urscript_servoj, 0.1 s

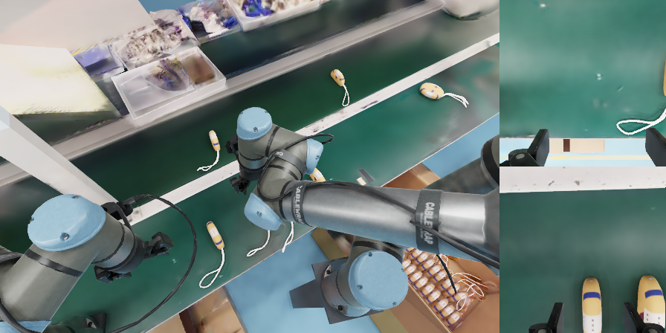R joints -38 -84 -131 -56 92 34, 332 -165 110, 0 1 -100, 31 -95 -1, 55. L joints -123 -59 -132 -81 89 -53, 141 130 200, 0 0 -100, 34 -94 0, 88. Camera 0 -92 822, 50 -10 -86, -19 -98 0
servoj([-0.6569, -1.4711, -2.2781, -0.9730, 1.6009, 0.5985]) # right
rq_move(95) # right
servoj([-2.1499, -1.0216, -2.3070, -1.4098, 1.5567, -0.9275]) # left
rq_move(0) # left

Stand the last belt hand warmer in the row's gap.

servoj([-0.7485, -1.6543, -2.0987, -0.9747, 1.5970, 0.5395]) # right
rq_move(94) # right
rq_move(1) # left
